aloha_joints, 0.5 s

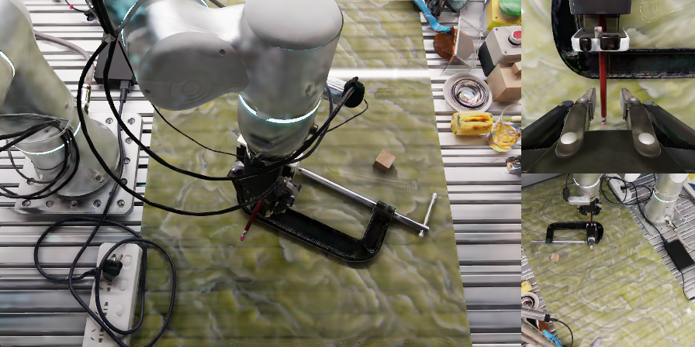R joints -7 -10 9 147 -21 60 -44, 359 -116 71, -7 -15 -99, 90 -44 0, 26. Camera 358 -358 835, 0 37 -93, 100 0 0
[-0.121, -0.169, 0.149, 2.566, -0.371, 1.054, -0.760, 0.27]

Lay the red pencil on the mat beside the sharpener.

[-0.177, -0.197, 0.189, 2.575, -0.424, 1.079, -0.723, 0.00]
